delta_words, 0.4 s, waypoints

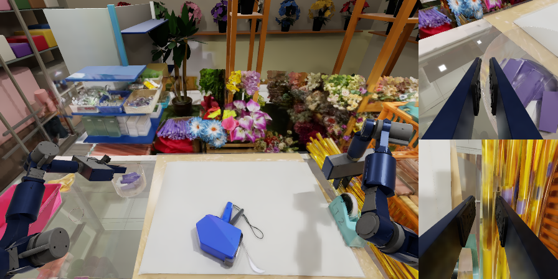R 497 599 527, 19 97 17, 98 -20 3, 24. L -388 603 626, 49 64 59, 81 -7 -58, 8. Base. Camera 659, -1 58 81, 100 2 0

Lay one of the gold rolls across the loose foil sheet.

R right 0 close 24 L left 1 tipaway 0 open 29 B500500500
